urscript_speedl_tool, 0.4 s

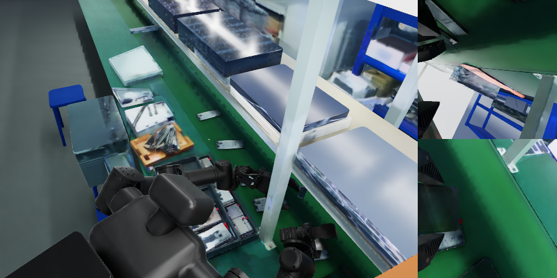R 432 1080 603, 54 75 38, 9 39 -91, 75. L 367 997 739, 83 24 -50, 40 -89 24, 94. Camera 1145, 0 66 75, 100 0 0

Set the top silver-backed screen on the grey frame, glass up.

speedl(in_tool([-0.059, 0.074, -0.014, -0.64, 0.17, -0.71]), a=5) # right
rq_move(107) # right
speedl(in_tool([0.000, 0.000, 0.000, 0.00, 0.00, 0.00]), a=5) # left
rq_move(30) # left
